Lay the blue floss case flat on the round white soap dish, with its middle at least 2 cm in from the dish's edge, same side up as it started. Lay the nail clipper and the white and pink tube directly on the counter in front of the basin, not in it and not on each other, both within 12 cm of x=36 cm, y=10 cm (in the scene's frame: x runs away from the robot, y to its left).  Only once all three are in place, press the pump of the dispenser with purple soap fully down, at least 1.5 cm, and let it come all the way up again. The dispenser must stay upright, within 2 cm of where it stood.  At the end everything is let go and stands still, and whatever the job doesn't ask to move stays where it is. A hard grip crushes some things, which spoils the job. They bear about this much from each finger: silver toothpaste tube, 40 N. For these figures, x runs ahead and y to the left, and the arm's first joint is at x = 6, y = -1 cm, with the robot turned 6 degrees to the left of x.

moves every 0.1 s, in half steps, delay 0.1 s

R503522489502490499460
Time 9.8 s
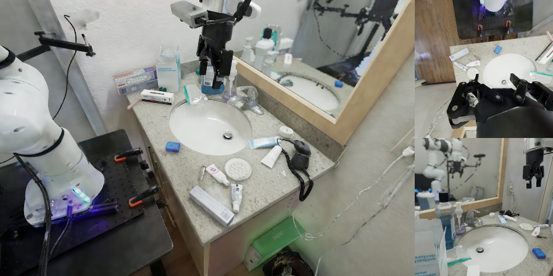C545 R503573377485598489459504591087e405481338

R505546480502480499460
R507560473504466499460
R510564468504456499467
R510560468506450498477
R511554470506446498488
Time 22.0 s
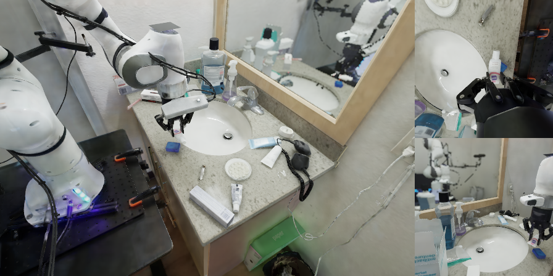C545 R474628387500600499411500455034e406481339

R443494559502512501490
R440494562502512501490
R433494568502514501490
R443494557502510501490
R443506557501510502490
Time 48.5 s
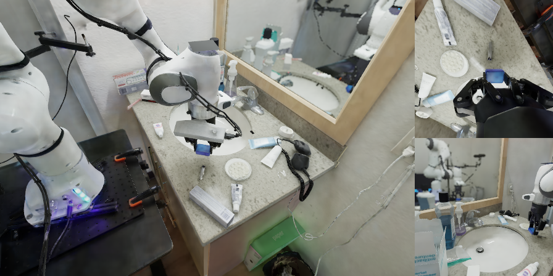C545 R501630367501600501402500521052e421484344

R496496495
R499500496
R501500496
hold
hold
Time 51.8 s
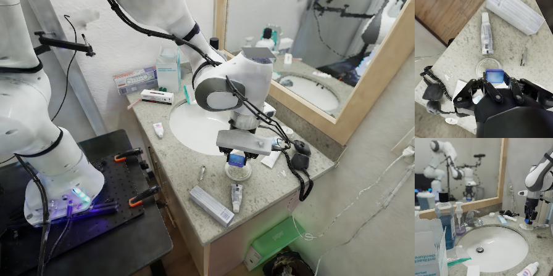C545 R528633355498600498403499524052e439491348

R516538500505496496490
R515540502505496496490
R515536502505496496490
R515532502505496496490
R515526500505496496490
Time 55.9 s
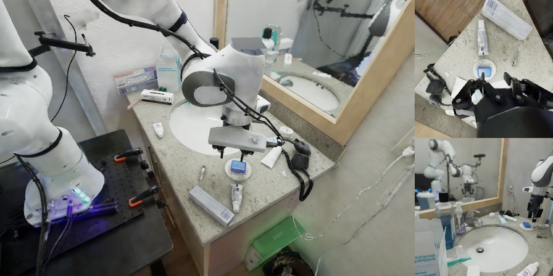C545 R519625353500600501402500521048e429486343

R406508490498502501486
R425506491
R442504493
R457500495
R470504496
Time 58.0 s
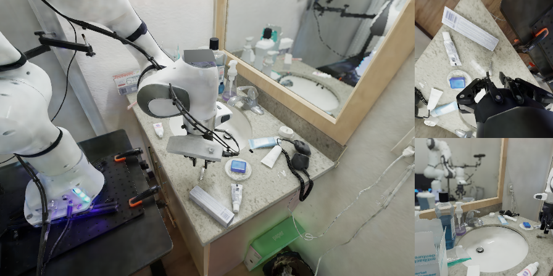C545 R498631351500600501402500522034e418483339

R504502499
R504502499
R504502499
R504502499
hold
hold
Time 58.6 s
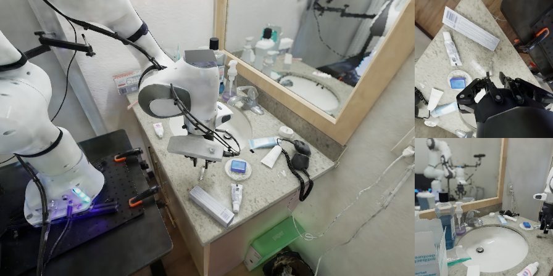C545 R499631351500600500402500522034e419483339

hold
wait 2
R502516501
R502530501
R505538503
R503542503
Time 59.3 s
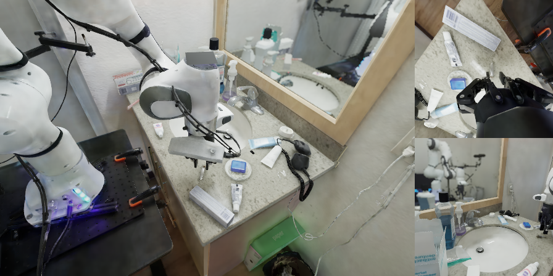C545 R499635350500600500403500522034e422484340

R504538505
R504530505
R504526505
R502522506
R502518506
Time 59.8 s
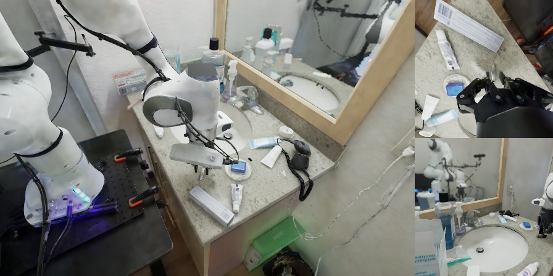C545 R500640350500600499403500523034e427486343

R498514507
R496512507
R496508507
R496506507
R495504505
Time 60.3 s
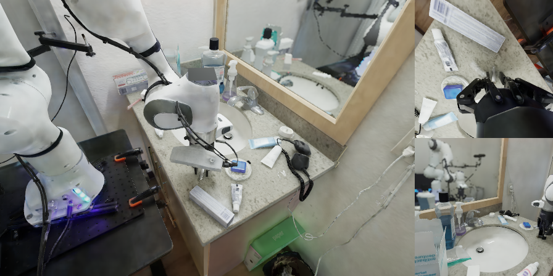C545 R499642350500600499403500523034e429486344

R497502505
R497502505
R497500505
R497500505
R497500503
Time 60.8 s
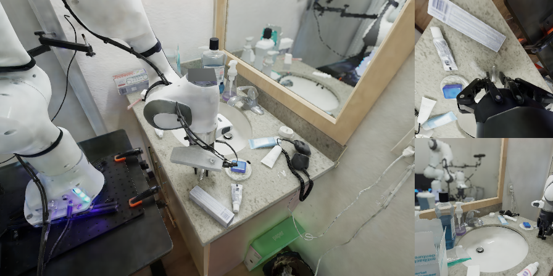C545 R499642351500600500402500522034e429486344

hold
R497500497
R497500497
R497500497
hold
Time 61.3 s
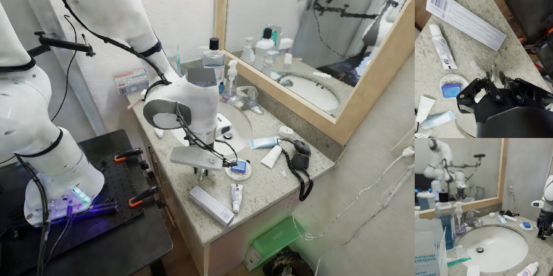C545 R499642351500600500402500522034e429486344

hold
hold
hold
hold
hold
R500498500500500500466
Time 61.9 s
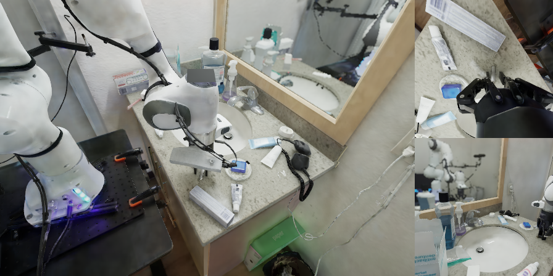C545 R499642351500600500402500522034e429486344

R500498500500500500466
R500498500500500500469
R500498500500500500480
R500498500500500500490
R500498500500500500490
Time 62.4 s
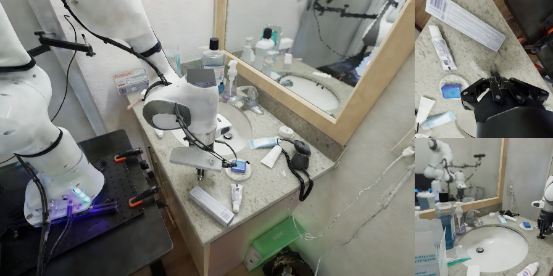C545 R499642351500600500402500522011e428486343

R500498500500500500490
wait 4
R500472500
R500444500
R498424499
R495412497
R493432496
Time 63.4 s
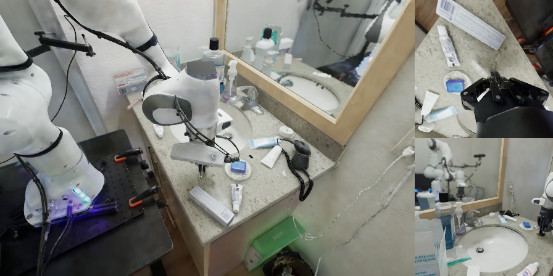C545 R500633352501600501402501520011e423484341

R491456496
R486482495
R486496495497504503490
R486502494495504505490
R490500494497504503490
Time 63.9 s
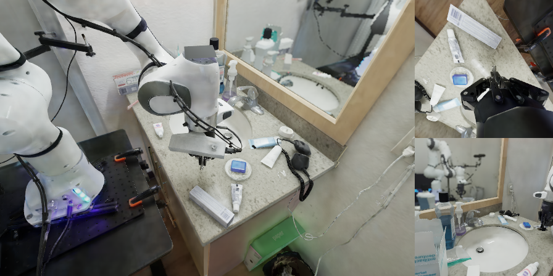C545 R500630351501600501402501520011e417483339

R493500496
R498498499
hold
R499498502
R499498504
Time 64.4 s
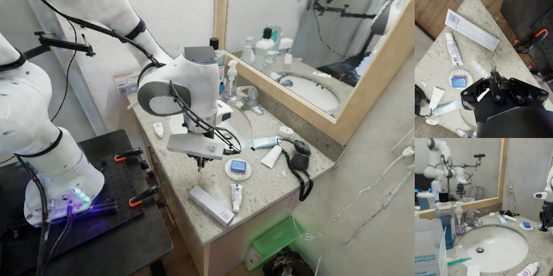C545 R499630351500600500402500522011e417483338

R499498504
R499500504
hold
hold
hold
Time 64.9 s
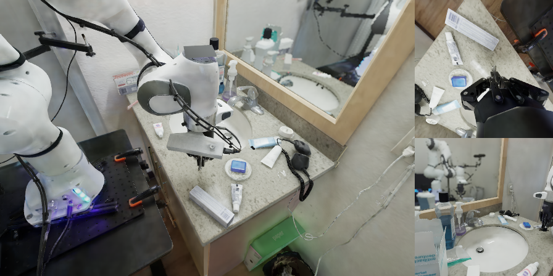C545 R499629351500600500402500522011e416482338

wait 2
R481498520500506500490
R459496540500512500490
R441494558500522500490
R430492569500528500490
R431490566500530500490
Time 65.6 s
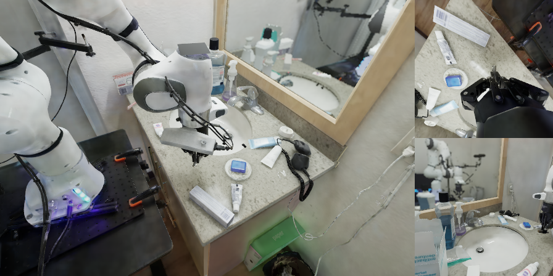C545 R491630359499600500406499533011e412482338

R431490565499532498490
R432488562499534498490
R435490557501534498490
R433490560501534498490
R432490562501536498490
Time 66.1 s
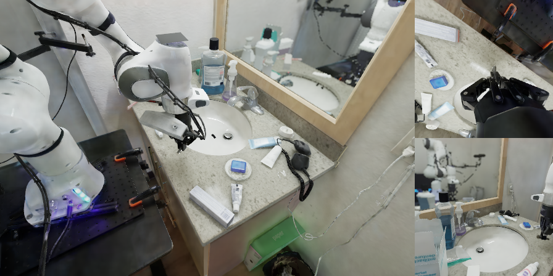C545 R480629370499600499413500550011e404481338

R434490563502534499490
R438510560502532499490
R446526552502530499490
R456536543502528499490
R470536535504522499490
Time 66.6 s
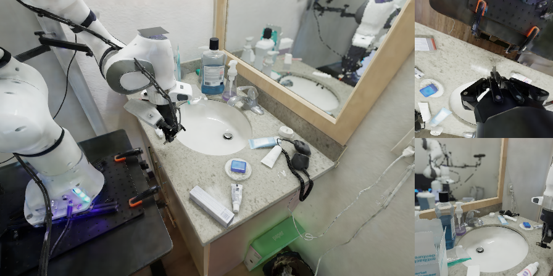C545 R467630380500600499426501567011e400481338

R485542527504514499490
R495544520504508499490
R500544516502506499490
R502542514
R504538514
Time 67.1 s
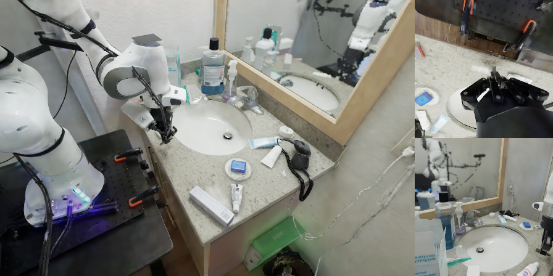C545 R465636381500600499429501570011e404481342

R505536511
R509528510
R509528510
R511528509
R511524509
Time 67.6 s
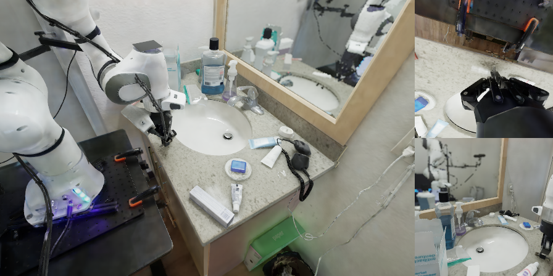C545 R464639382500600499429500571011e408482344

R512520507
R512516507
R515512508
R515512508
R515512508
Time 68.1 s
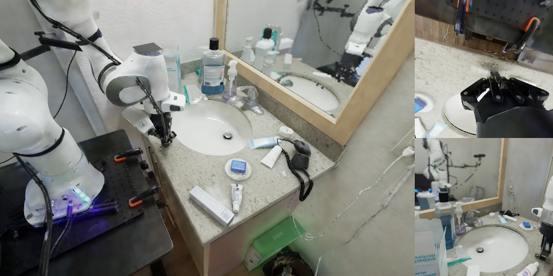C545 R465640382500600500429500571011e411482345

R512512507
R507510504
R505506503
hold
hold
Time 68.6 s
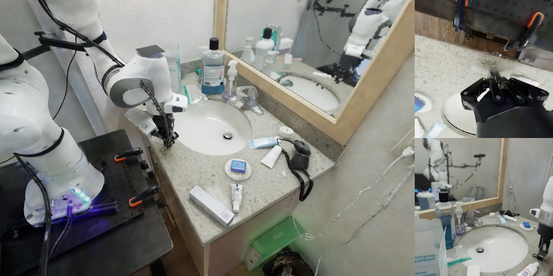C545 R466642383500600500429500571011e414482347

R499496498
R498496499
R498496499
R498496499
R498496499
R498496499
R498496499
R498496499
R498496499500500500524
R498496499500500500524
R497496497500500500524
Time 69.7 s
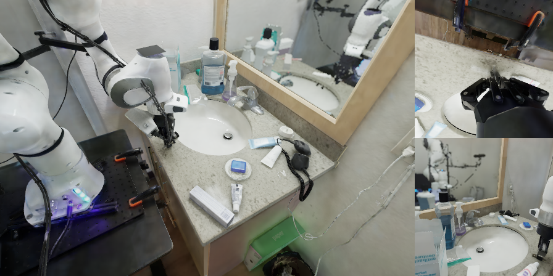C545 R466641383500600500429500571026e414482347

R497498497500500500514
R497500497
hold
hold
hold
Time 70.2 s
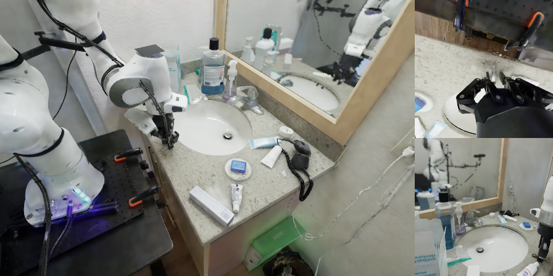C545 R466641383500600500429500571035e411482346

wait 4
R501468502
R501436502
R519402524501502502500
R536378550502504499500
R548390570502508499465
R550414578502512499465
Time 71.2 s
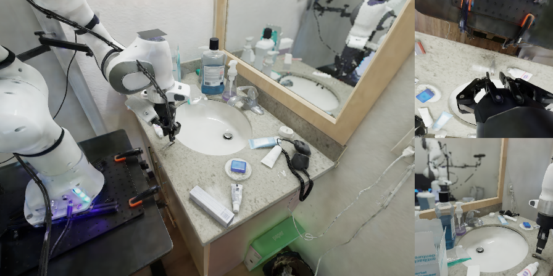C545 R472625388502600500432501573026e402481341

R547440581501516502469
R532468564499514504479
R534476565500516506490
R540480572500516508500
R549478580500518508500
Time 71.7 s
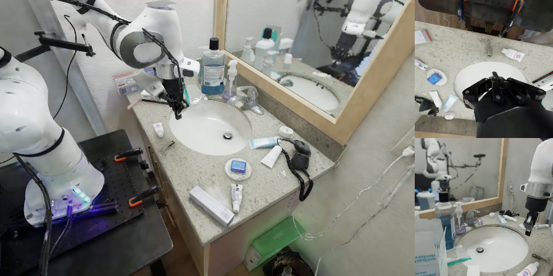C545 R479615398503600501439501579000e400481341

R542486569498516509500
R543486573498516507500
R545484575498518507500
R553480581498518507500
R545486566498514507500
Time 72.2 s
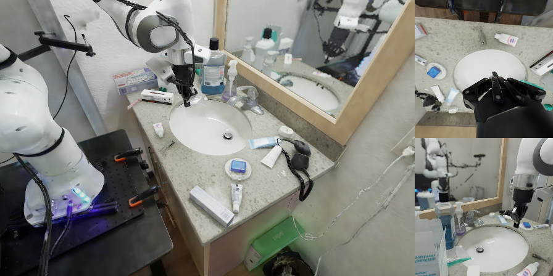C545 R487609410502600502447500585000e406481345

R548486568497514505500
R550486569495516505500
R556482578495518505500
R547488566495514505500
R550490569495514505500
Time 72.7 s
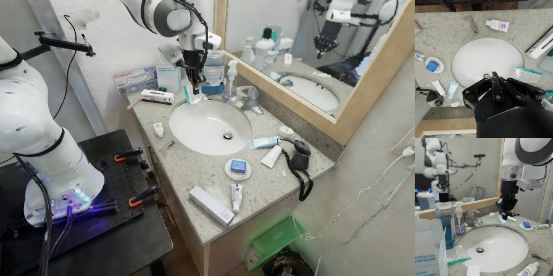C545 R495603420502600502455499589000e413483349

R552488571495516505500
R559484579495518505500
R547490566495514505500
R550490569495514505500
R553490573495516505500
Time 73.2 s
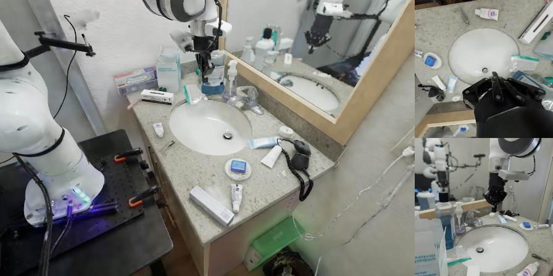C545 R502597430502600502463499593000e420485354

R559486579495518505500
R549494567497514505500
R552494569497514505500
R557492572495516504500
R561488579495518504500
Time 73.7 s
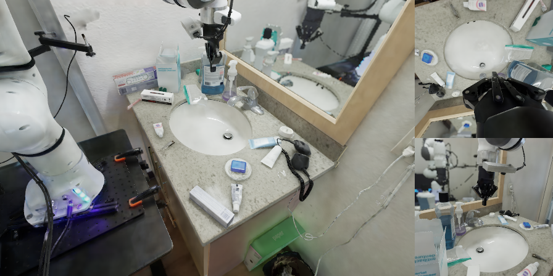C545 R510591440502600502472498596000e427488359

R551494567495516504500
R554496568495516505500
R559496571495516505500
R567490577495518504500
R557498565495516504500
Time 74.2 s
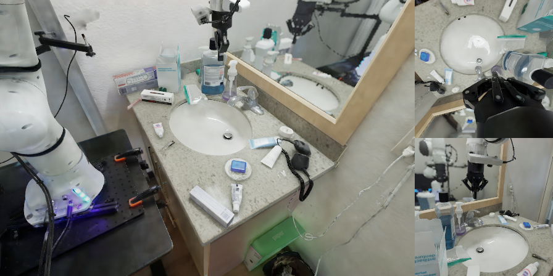C545 R518584451501600502481498598000e435493365

R558502567495514504500
R557504563495512504500
R557506563495512504500
R551508559495510504500
R545512552494508502500
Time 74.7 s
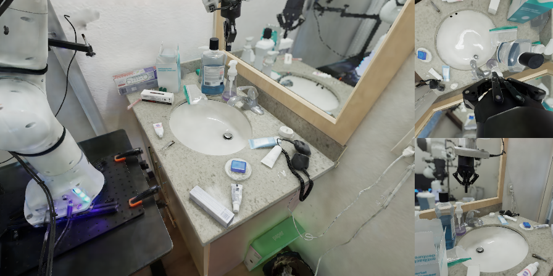C545 R526578462501600502488498599000e442501373

R535520538494506502500
R531530531496504501500
R528538526496504501500
R524542520494504502500
R522544519494504502500
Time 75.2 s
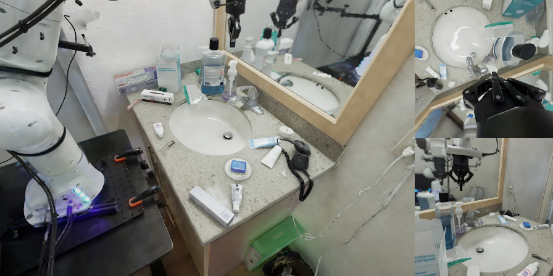C545 R530578466501600502490498599000e446507377

R520544519494504502500
R520542519494502502500
R519540518
R516536514
R513534509
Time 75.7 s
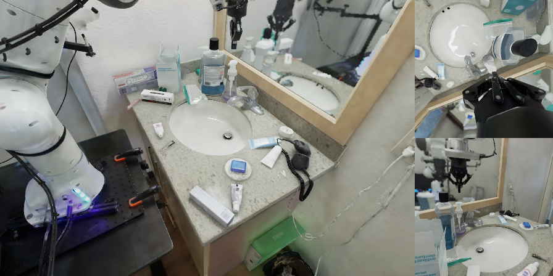C545 R531581468500600502490498600000e448510379

R510532508
R509530504
R509528504
R509528504
R508526506
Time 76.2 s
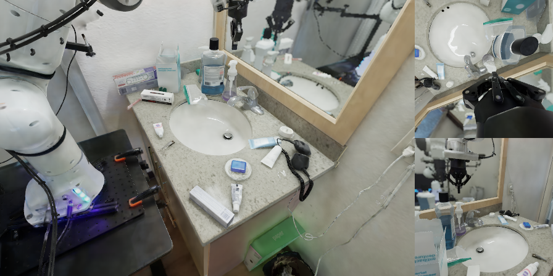C545 R532583468500600500490500600000e449512380

R505520505
R503510503
hold
R499494498
R499492498
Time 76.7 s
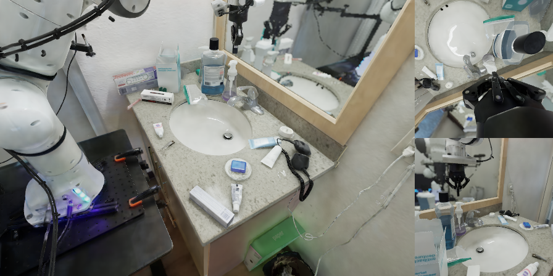C545 R533585469500600500491500600000e450514382

R497496497
R497500497
R497500497
R497500497
R497500497
R497500497
R497500497
R495516497
R495532497
R498544499
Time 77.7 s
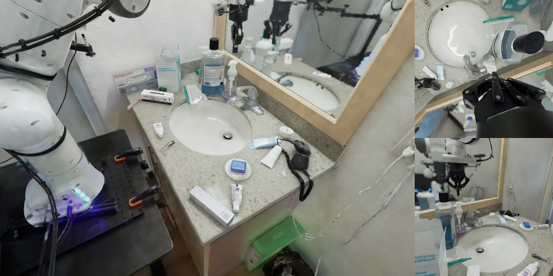C545 R532586469499600499491501600000e450514382

R501550502
R504550505
R506548507
R506546507
R508546508
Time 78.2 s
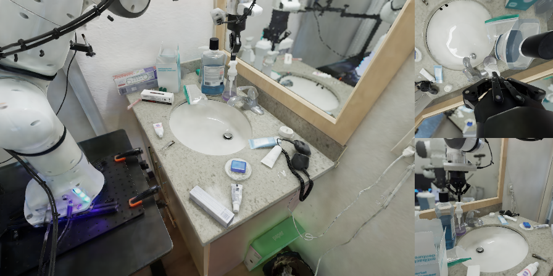C545 R531594468499600498491502600000e450514382

R508548508
R508560506
R506570507
R506576507
R506566507
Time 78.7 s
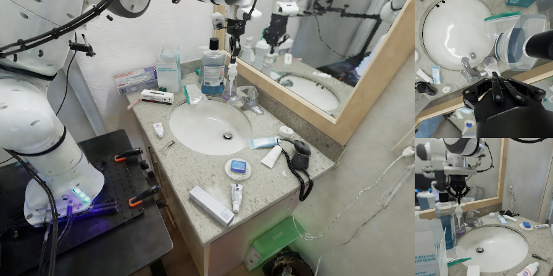C545 R532598468500600499491501600000e450514382

R506564507
R506562507
R506562507
R506562507
R506562507
R505562505
R505546505
R505530505
R505530505
R505532505
R505532505
R505532505
R505532505
R505532505
R505532505
R505532505
R505532505
R505532505
R505532505
R505532505
R505532505
R505514505
R505498505
R505480505
R505468505
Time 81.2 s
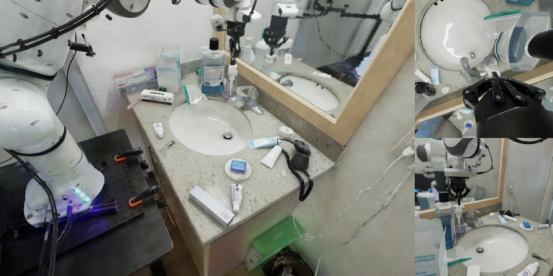C545 R532596468501600499491501600000e450514382

R503454503
R501444504
R499426490501500502540
R498402478502500501540
R495406466502500501540
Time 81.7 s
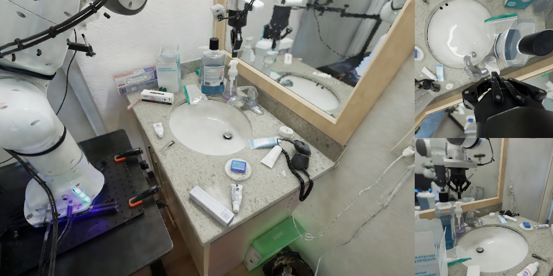C545 R532586467501600498492502600013e449512381

R493418458502500501540
R494450469503498503540
R493478481503496503540
R492498492504496505540
R491506496504494505536
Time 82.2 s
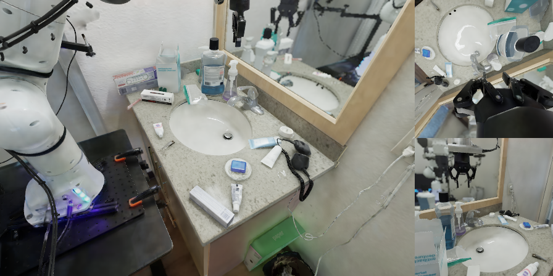C545 R533575462502600498494502600067e447508378

R493504498505494505526
R494502500505494505516
R496498499505496503506
R498496501
R499496502
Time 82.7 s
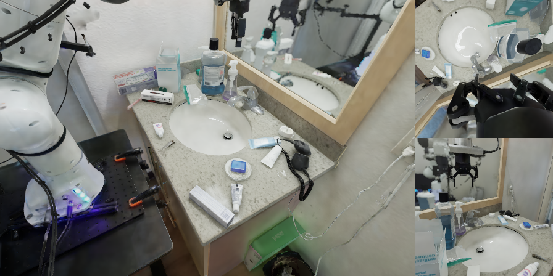C545 R532576461500600499492501600088e446507377

R499498504
R502500506
R501502504
R501502504
hold
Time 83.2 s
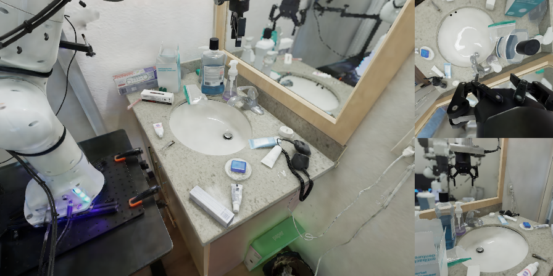C545 R531575462500600500491500600088e446507377

hold
hold
hold
hold
hold
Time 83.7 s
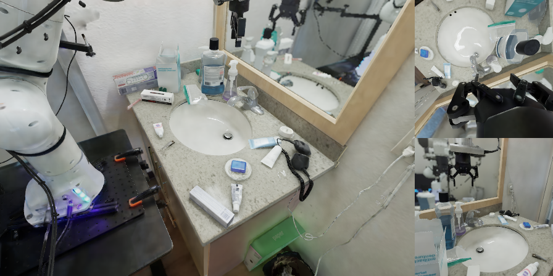C545 R531575462500600500491500600088e446507377

hold
hold
hold
hold
hold
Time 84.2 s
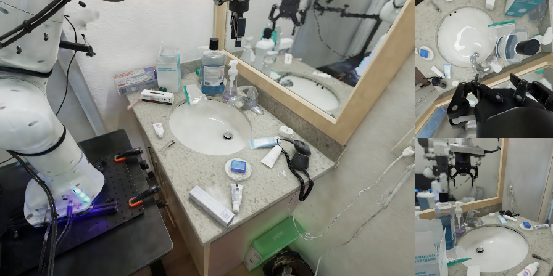C545 R531575462500600500491500600088e446507377

hold
hold
hold
hold
hold
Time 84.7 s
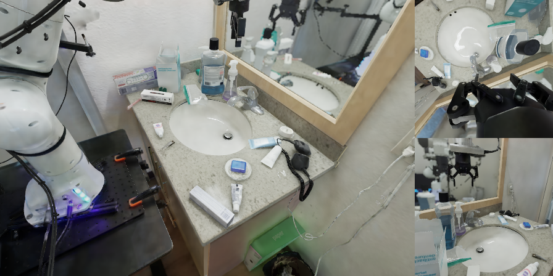C545 R531575462500600500491500600088e446507377

done
